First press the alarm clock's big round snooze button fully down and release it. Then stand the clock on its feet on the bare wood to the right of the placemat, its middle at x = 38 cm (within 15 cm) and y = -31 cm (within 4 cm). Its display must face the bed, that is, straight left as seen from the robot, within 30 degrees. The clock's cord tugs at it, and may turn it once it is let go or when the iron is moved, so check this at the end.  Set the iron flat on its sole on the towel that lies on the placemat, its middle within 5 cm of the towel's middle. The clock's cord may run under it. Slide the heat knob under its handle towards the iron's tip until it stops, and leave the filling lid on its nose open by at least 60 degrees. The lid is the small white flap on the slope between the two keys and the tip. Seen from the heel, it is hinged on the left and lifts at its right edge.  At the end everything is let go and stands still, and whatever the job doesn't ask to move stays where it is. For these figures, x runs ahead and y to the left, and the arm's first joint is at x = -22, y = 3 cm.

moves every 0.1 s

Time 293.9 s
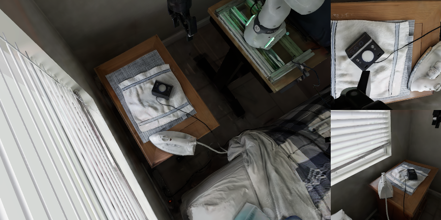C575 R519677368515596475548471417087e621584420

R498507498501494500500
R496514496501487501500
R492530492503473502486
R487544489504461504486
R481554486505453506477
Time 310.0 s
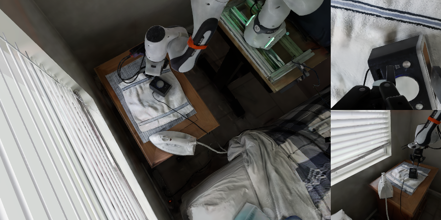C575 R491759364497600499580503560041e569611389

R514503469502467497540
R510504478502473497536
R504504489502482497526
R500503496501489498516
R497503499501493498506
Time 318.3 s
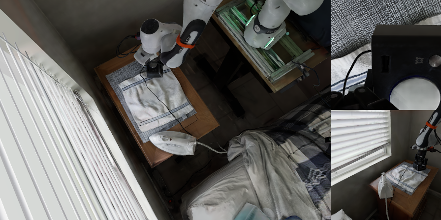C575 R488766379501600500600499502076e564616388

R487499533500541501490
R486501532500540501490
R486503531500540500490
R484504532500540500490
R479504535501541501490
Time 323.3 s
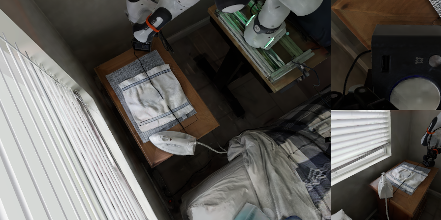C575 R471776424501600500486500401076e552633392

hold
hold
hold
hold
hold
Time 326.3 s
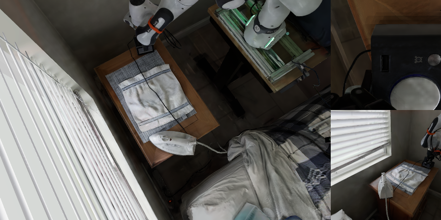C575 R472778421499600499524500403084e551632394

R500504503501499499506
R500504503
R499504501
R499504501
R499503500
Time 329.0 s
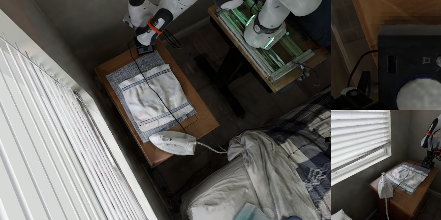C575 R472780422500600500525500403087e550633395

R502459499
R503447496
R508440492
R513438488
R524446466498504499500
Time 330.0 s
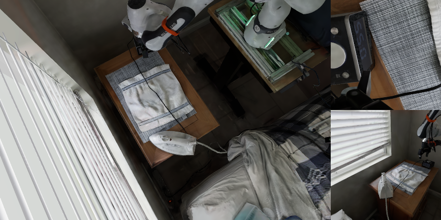C575 R477754393500600500514500401084e568614384

R541486419500510500493
R538485422500510501500
R537484422500511501500
R537485421499511501500
R537485421499511501500
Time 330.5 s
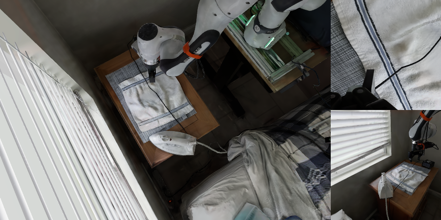C575 R488751360500600501501501400079e578612373

R537486422499510500500
R535486422499510500495
R533485421499510499495
R531485420500510499494
R529487419500510499500
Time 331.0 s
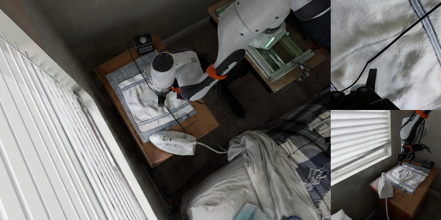C575 R500746329499600499488499401073e588611365

R527490420500509499500
R525495421501508499500
R523500423501505500500
R522503423502503500500
R520506428
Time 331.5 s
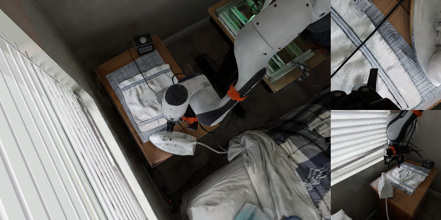C575 R509743302499600499481499402072e594615358

R518506433
R513506447
R509506459
R504505475
R502504487
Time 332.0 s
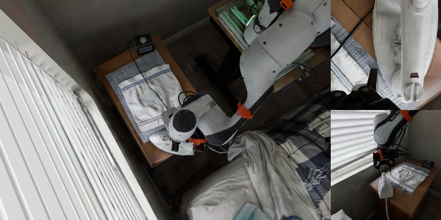C575 R514744282499600500480500402072e595623351

R502503493
R502502496
R502501497
R502501497
R502502498
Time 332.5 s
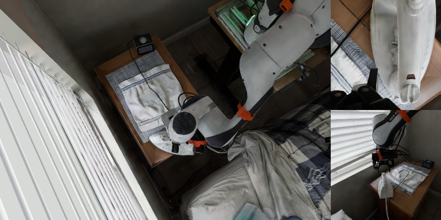C575 R514744281499600500480500402072e595624351

R501502498
hold
hold
hold
hold
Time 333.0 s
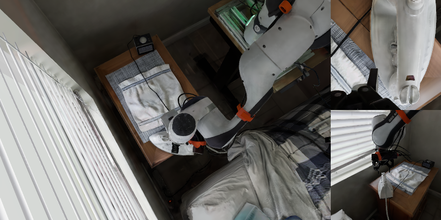C575 R514744281499600501480501402072e595625350

hold
R502510498
R503521497
R503529496499499500493
R501532495499499500493
R498527494498500501494
R497523494497500501493
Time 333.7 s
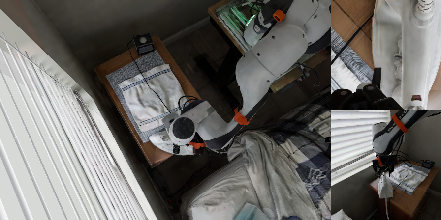C575 R516753282501600503481503402065e594629348

R496518493497500501492
R496514494497500501494
R497512494497499501500
R497510494497499501500
R497510494497499501500
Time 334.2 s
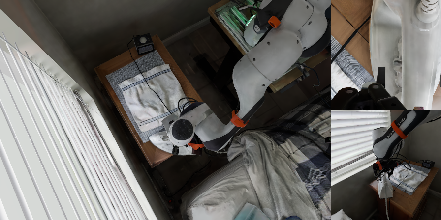C575 R516758281501600503480503402058e592632347

R497510494497499501500
R497511495497499501500
R497509495497499501500
R497506495497499502500
R497503495497499502500
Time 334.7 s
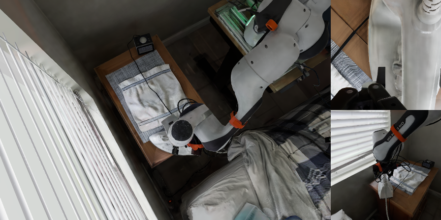C575 R516761281501600503480503402058e592634346

R498502495497499501500
R498501495497499501500
R499501496497499501500
R499501497
hold
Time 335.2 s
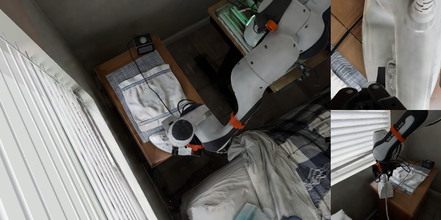C575 R515761280500600501480501402058e592634346

hold
hold
R501500502
R501500502
R501500502
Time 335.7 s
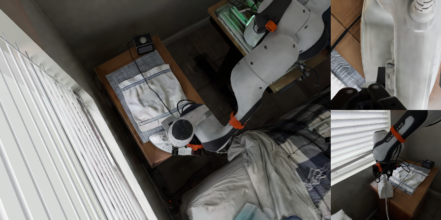C575 R515762280500600500481500402058e592635346

R501500502
R501499502
R501499502
hold
R501498501
R501498500500500500460
R501498500500500500460
R501498500500500500460
R501498500500500500460
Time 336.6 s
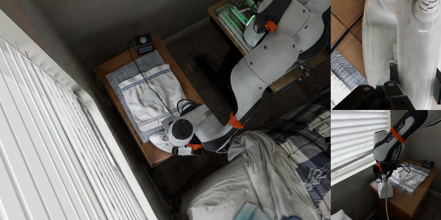C575 R515762280500600500481500402035e592635346

R501498500500500500464
R501498500500500500464
R501498500500500500464
R501498500
R501498500
R501498500
R501498500
R501498500
R501498500
R501487500
R501477500
R501465500
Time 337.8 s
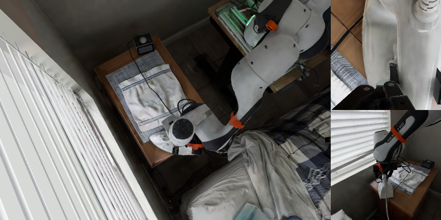C575 R516761280500600500481500402035e592633347

R499455499
R494449510
R490448521501499500490
R485460536502497500490
R483472546502496500490
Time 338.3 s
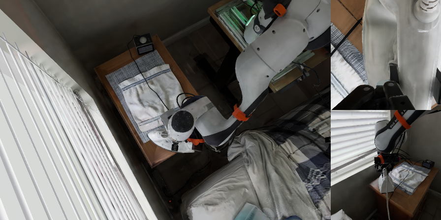C575 R514750284500600499482499402035e593625350

R483482547502496500490
R482487547501496500490
R479488545500495501490
R478487540499495502490
R477485540499495502490
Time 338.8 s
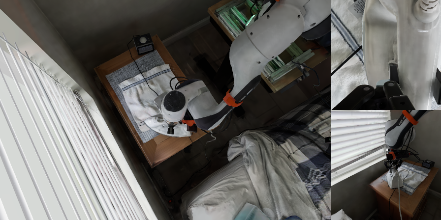C575 R509750302501600501487501401035e591619356

R476483541499495502490
R477483539499495502490
R476483540499495502490
R475483541499495502490
R476483538499496502490
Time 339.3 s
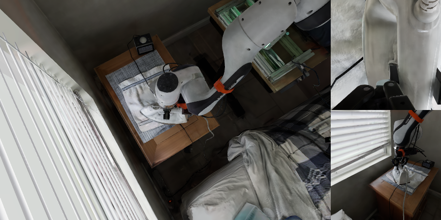C575 R504750318502600501493501400035e588615361

R474484540499496502490
R473484541499495502490
R474485537499495502490
R474489537499496502490
R475492534499497503490
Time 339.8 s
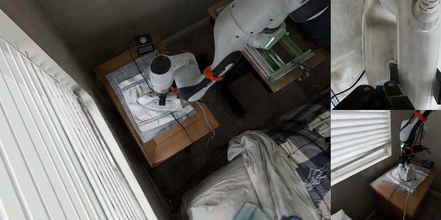C575 R500751333502600501497501400035e585613366

R478492525499498503490
R480495519499499503490
R481496514
R481497511498499502490
R481495506498500502490
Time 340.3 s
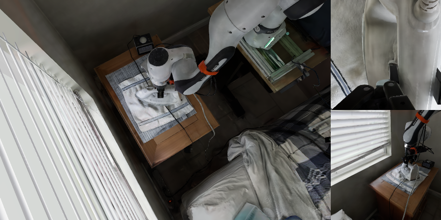C575 R497753343502600502499502400035e582613368

R481498503498500502490
R481499500498500503490
R481502498498500503490
R481502498498500503490
R481503498498500503490
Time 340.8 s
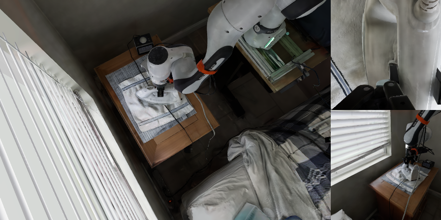C575 R497755344502600501499501400035e581613368

R481504498498500503490
R481504497
R481503497
R481500497
R480497496
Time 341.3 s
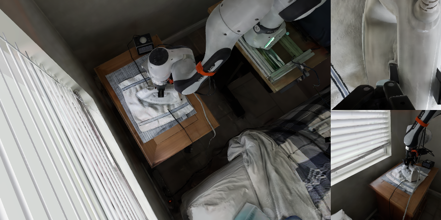C575 R498758344502600501499501400035e580615368

R480495496
R480495496
R480495496
R481495496
R485497496
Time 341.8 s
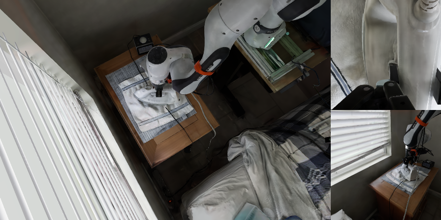C575 R494757344500600500499500400035e579615368

R490499497
R497501498
R501502499
R503502500
R503501500
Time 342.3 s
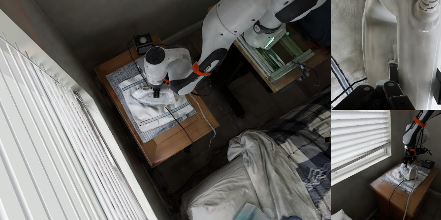C575 R492757343499600500499500400035e578616368

R502499500
R502498500
R502498500
R502498500
R502498500
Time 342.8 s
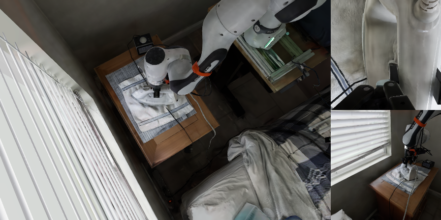C575 R492757343499600500499500400035e578616368

R501498500
R501498500
R501498500
R501498501
R501500501
R501502501
R501504501
R501507501
R501509501
R501511501
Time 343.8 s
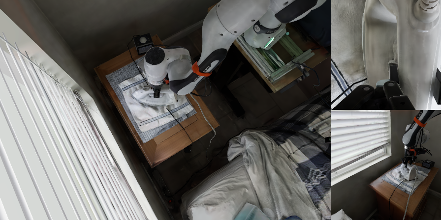C575 R492758343500600499498499400035e578616367

R501512501
R500513501
R499511501
R497509501
R496508501500500501518
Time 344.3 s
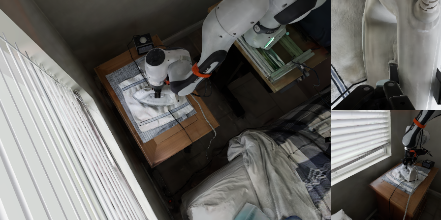C575 R494759343501600500498500400035e578617367

R496507500500500501518
R496507500500500501518
R497508501501500501512
R501510504
R503511504
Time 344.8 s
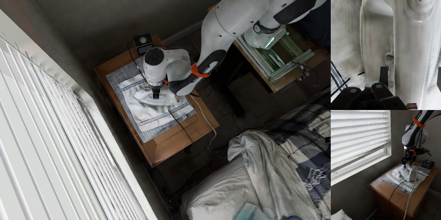C575 R492759343500600499498499400053e578617367

R503511504
R502509503
R501506502
R500503501
hold
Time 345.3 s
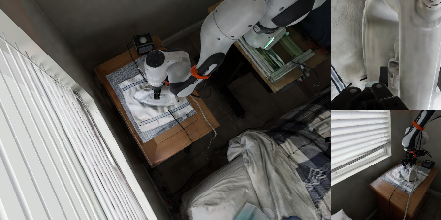C575 R493762343500600500499500400053e577619366

R500498500
R500498500
R500498500
R500498500
R500498500
R500498500
R500498500
R500498500
R500498500
R500498500
R500498500
R500498500
R501498500
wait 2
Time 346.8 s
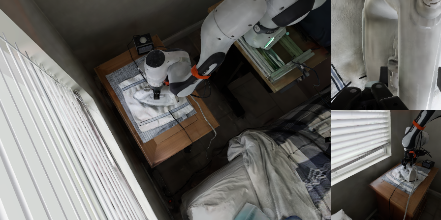C575 R492761343499600500499500400053e577619366

hold
hold
hold
R502487501
R502475501
R502464505495500499493
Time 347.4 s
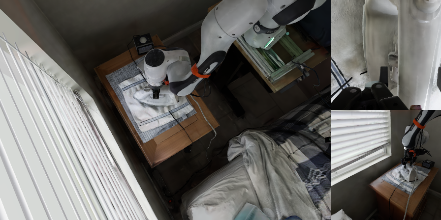C575 R491759343499600500498500400053e577618367

R505457508491500499493
R507467519480499498475
R509478527469498498481
R506494534462498499468
R502503538460498501479
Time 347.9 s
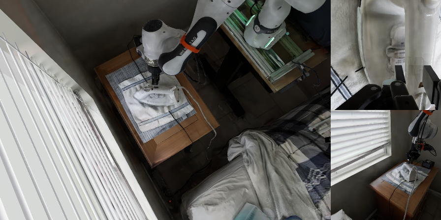C575 R491750350501595469496470405019e574608383

R500515533461498503478
R500524524462498503489
R499526513468498503487
R497529506475498503500
R495524497484498503500
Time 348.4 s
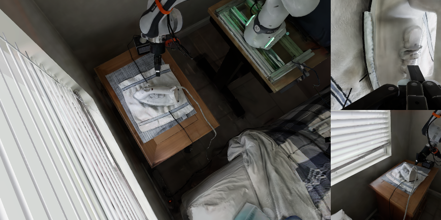C575 R493755362500575433496433425000e564611401

R492517491491499503500
R490511488495499503500
R490508489497499503500
R491507492498500503500
R492508495
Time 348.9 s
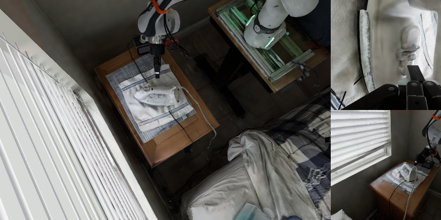C575 R493756360500571430498430429000e561613403

R494509498
R497508499
R498506499
R499502500
hold
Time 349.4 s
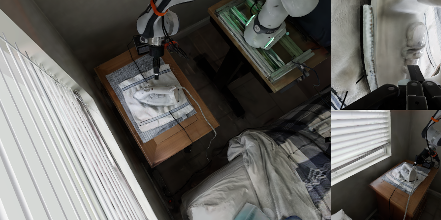C575 R491759359499570429499429430000e559616402

R500497500
R501497500
R501498500
R502498500
R502498500
R502498500
R501498501
R501498501
R501498501
R501498501
R501498501
R501498501
R502498500
R502499500
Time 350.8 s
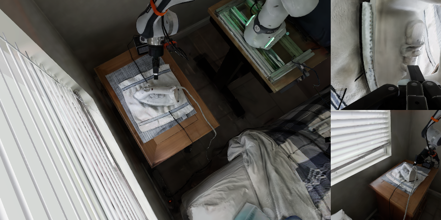C575 R491759359498571429499429429000e559616402

R503499500
R503500500
R502500501
hold
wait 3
R505505493
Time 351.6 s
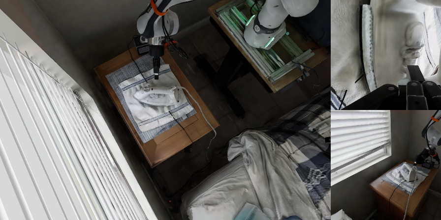C575 R491758359498571429499429429000e560615402

R511511486500500499500
R516516480500500498500
R518519477
R513519483
R508521486
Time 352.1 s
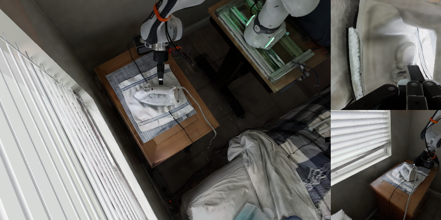C575 R497761352500570428496428431000e560616400

R504522489502500501500
R502521491
R500521492
R498520492502499502500
R497520493502498503500
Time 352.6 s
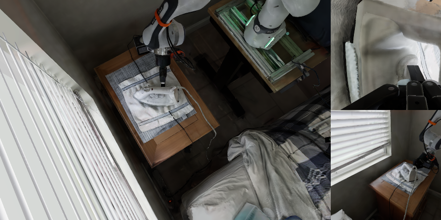C575 R500764349501570429494429430000e559617398

R495519492501498503500
R493520492501498503500
R492520492501499503500
R490518494501499503500
R490516495501499503500
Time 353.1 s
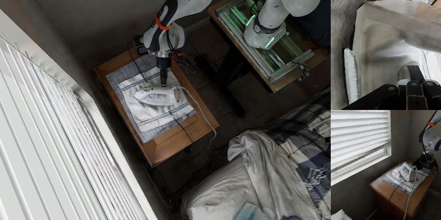C575 R501766347501570429494429430000e559618397

R490515496501499503500
R490514497501499503500
R491513497501498503500
R493512497501499503500
R495509498
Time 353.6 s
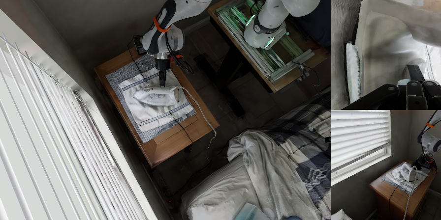C575 R499769346500571429496429429000e557621396

R497505499
R498501500
R499498501
R500498502
R501498502
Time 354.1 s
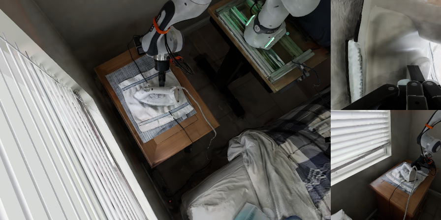C575 R498770346499571430497430429000e556622396

R501498501
R501498501
R502498500
R502498500
R502498500
R502499500
R499499500
R496499501
R493499501
R491499501
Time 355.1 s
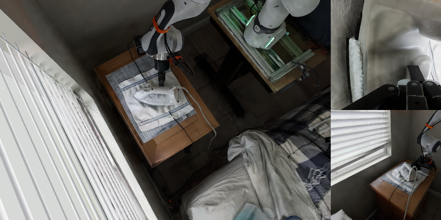C575 R498770346499571429497429429000e556622396

R488499500
R488500500
R488501500
R487502500
R486503500
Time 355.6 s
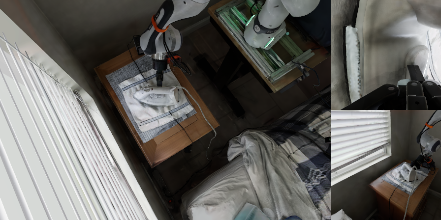C575 R495769346498571429498429429000e556622397

R485503500
R488503500
R490503500500500497500
R493503500500500497500
R494503500500500497500
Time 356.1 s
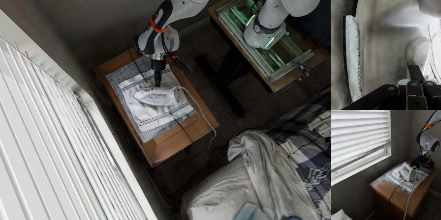C575 R493769346497571429499429429000e555623397

R496495508500500497500
R497488515500500497500
R493481521500497497500
R490474524500495497500
R478476517499489498500
